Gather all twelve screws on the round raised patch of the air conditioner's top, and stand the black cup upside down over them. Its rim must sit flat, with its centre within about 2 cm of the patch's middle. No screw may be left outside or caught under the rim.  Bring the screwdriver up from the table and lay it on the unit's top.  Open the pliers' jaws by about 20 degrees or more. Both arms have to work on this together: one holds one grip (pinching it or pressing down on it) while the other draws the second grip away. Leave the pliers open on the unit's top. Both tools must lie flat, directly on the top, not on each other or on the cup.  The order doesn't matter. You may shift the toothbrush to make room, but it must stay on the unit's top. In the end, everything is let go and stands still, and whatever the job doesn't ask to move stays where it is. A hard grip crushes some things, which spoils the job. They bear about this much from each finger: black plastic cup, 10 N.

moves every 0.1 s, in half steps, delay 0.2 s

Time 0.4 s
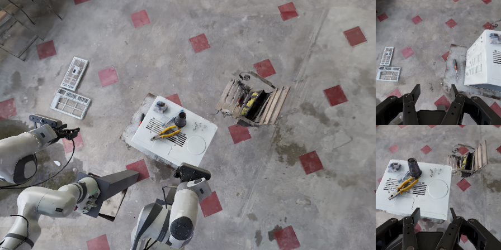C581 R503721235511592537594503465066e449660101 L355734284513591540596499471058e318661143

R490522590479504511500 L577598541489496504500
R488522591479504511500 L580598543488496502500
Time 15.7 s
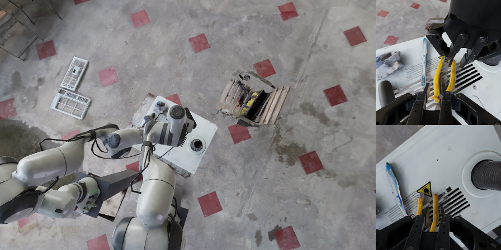C581 R480772281494599489546493411027e468652182 L461770283550583524558489419028e352652220

R499514498 L504514499500498500494
R499528498 L508526497500496500494
R499536498 L509532497500496500495
R499530498 L510526503
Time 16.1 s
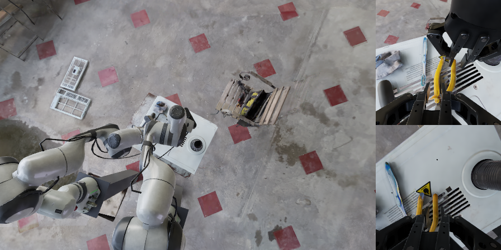C581 R480774281494599489546493411027e468653183 L461773283549584524559489420022e354653221

R497522499 L504520507
R497522499 L506520504
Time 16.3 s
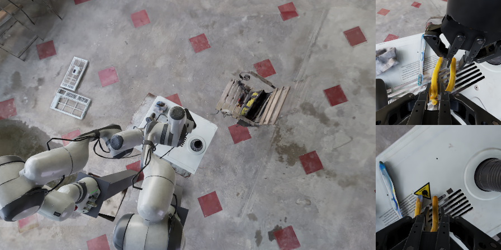C581 R480778281494599489546493411027e468653184 L462776283549584525559489420022e356654222

R498516501 L504512501
R500506500 L503504503
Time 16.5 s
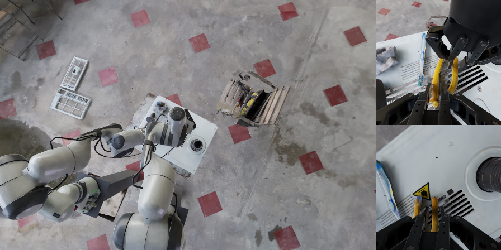C581 R480779281494599489546493411027e468654185 L463777283549584525559489420022e357655222

L501498502
hold
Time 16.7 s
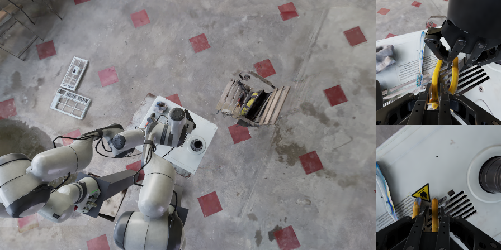C581 R480781281494599489546493411027e468654186 L463778283549583525559489420022e358656223

hold
hold
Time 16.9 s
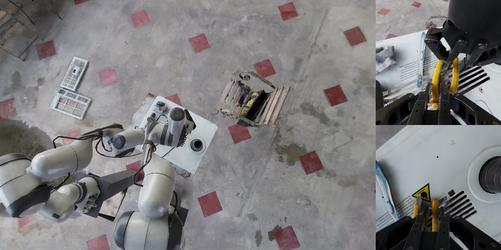C581 R480781281494599489546493411027e468654186 L463778283549583525559489420022e358656223

hold
R499500498502500499472 L500498500500500500479
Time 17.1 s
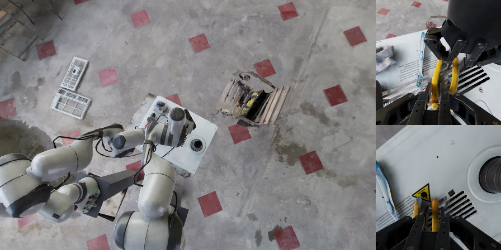C581 R480781281494599489546493411027e468654186 L463778283549583525559489420022e358656223

R499502498502500499472 L500500500500500500479
R500502500502498499475 L500500500500500500481
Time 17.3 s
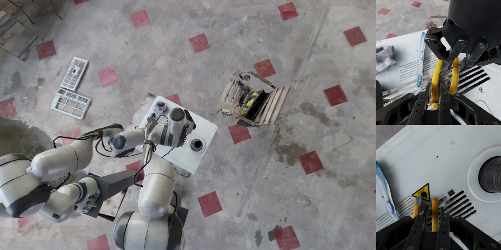C581 R480780281494599489546493411025e468654185 L463778283549583525559489420020e358656223

R499502503500500500485 L502502499500500500488
R501502496500508500485 L502502499500500500488
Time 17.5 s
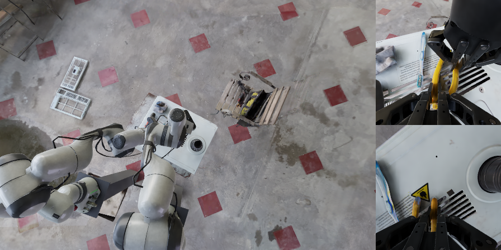C581 R480781280495599490546493412015e468654185 L463778284549584525559489420013e358656223

R502502489500516500486 L502502499500500500488
R504502475500524500490
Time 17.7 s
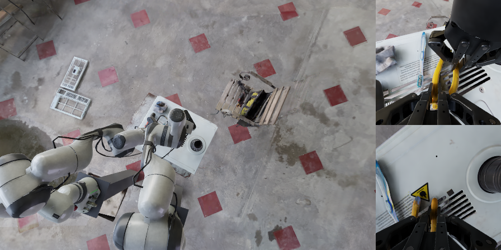C581 R480780280494599489544493411014e468653184 L463778284549584525559489420013e358656223

R506502468499528498490 L503502497
R505502465499532498490 L503502497
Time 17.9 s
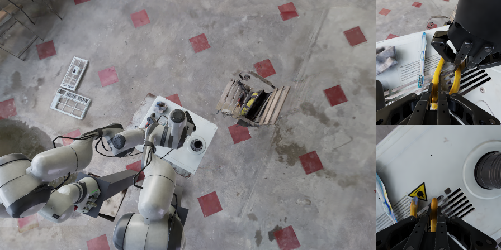C581 R480780278493599489537492407014e468653183 L463778284549584525559489420013e358656223

R502500463499534498490 L503502497
R500500464499534498490
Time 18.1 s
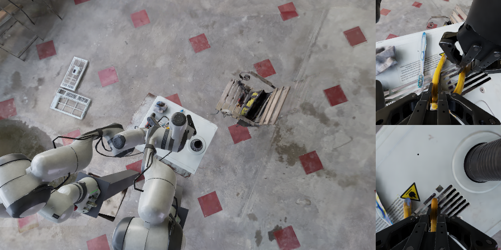C581 R481780275493599489529492405014e468652181 L463778284549584525559489420013e358656223

R497500467501530497490
R495500474501524497490
